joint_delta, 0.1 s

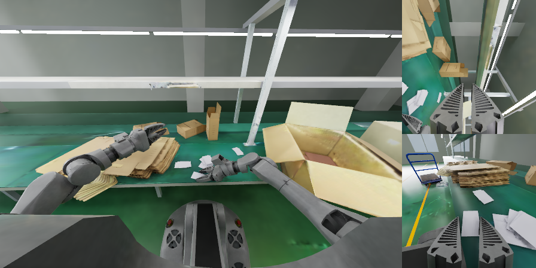R joints -72 -32 -29 -97 8 -28 51, 254 33 17, 25 78 -58, 95 -31 -2, 58. L joints 109 37 -23 -120 -141 30 15, 304 224 326, 85 -53 0, 0 0 100, 23. Base. Head 0 30. Camera -236 26 609, 86 0 -51, 0 -100 0

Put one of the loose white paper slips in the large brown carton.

R501501499502500502500501 L500500500500500500500501 E500499
